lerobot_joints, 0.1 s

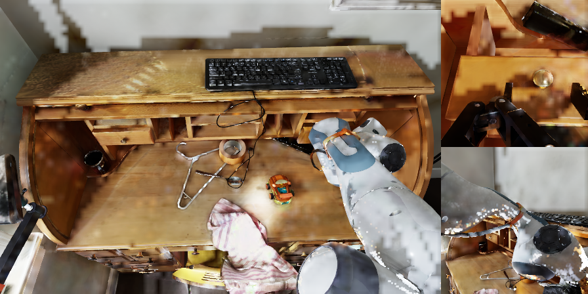R joints -47 46 26 -88 30 170 -67, 762 -372 379, 71 -1 -71, -3 100 -5, 67. Camera 221 21 1082, 57 1 -82, 3 -100 0
{"j1.pos": -47.3, "j2.pos": 45.7, "j3.pos": 26.1, "j4.pos": -88.3, "j5.pos": 30.4, "j6.pos": 169.5, "j7.pos": -66.6, "grip.pos": 76}

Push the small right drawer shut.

{"j1.pos": -44.9, "j2.pos": 47.2, "j3.pos": 24.0, "j4.pos": -85.1, "j5.pos": 29.3, "j6.pos": 168.4, "j7.pos": -64.6, "grip.pos": 75}
